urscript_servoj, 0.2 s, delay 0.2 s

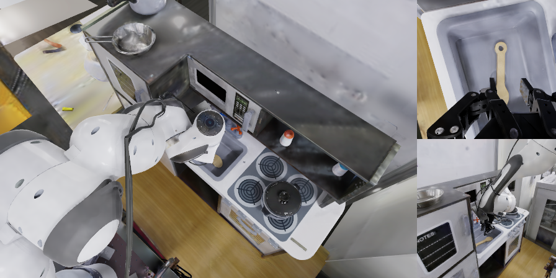R joints -5 24 8 -127 28 161 83, 600 51 45, 21 22 -95, 95 -29 14, 40. Camera 272 -244 952, 34 29 -89, 65 -76 0
servoj([-0.0827, 0.4264, 0.1455, -2.2097, 0.4802, 2.8043, 1.4483])
rq_move(142)

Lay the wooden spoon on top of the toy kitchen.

servoj([-0.1017, 0.5168, 0.1611, -2.1798, 0.5154, 2.8606, 1.3911])
